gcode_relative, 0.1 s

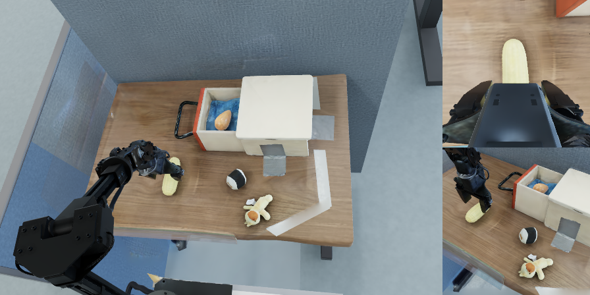R 283 73 56, 20 0 -98, -1 -100 0, 55. Camera 12 -251 767, 42 26 -87, 15 -97 -21

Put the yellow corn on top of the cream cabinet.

G91 G1 X1.4 Y-0.6 Z-4.4 A0.1 B-0.2 C0.0 S55.9
